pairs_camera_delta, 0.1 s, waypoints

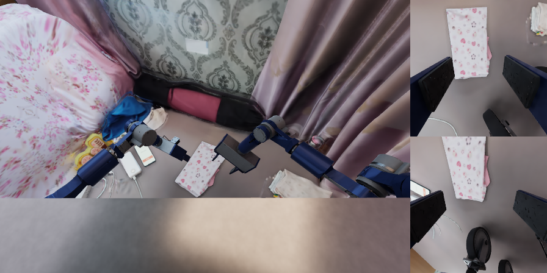R 79 122 849, -30 43 85, 80 60 -3, 86. L -104 85 865, 40 37 84, 79 32 -52, 61. Base. Camera 1042, -1 -50 -86

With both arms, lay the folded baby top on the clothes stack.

R: position x=+0 y=+0 z=+0 rotation rx=+0.2 ry=+0.0 rz=+0.0 | L: position x=+0 y=+0 z=+0 rotation rx=+0.1 ry=-0.3 rz=-0.1 grip=-1 | base forward=+9 left=-5 turn_left=+0.4
